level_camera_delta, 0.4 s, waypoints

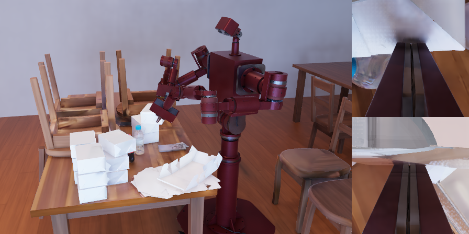R -64 680 2005, -23 92 -32, -97 -18 17, 0. L -97 684 1819, -34 74 57, 85 50 -14, 0. Camera 903, 0 34 94, 100 0 0

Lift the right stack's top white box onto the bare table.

R506505481498500499500 L506505481500500500500
